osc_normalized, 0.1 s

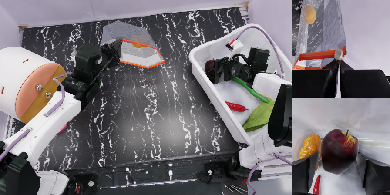R 407 -312 34, 65 49 -58, 43 -87 -26, 83. L 444 80 240, 89 -22 -39, 45 29 85, 1. Camera 17 10 825, 35 -2 -94, -9 -100 -1

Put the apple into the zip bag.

[-0.001, 0.001, 0.002, 0.000, 0.000, 0.000, -1.00, 0.000, 0.000, 0.000, 0.000, 0.000, 0.000, 1.00]
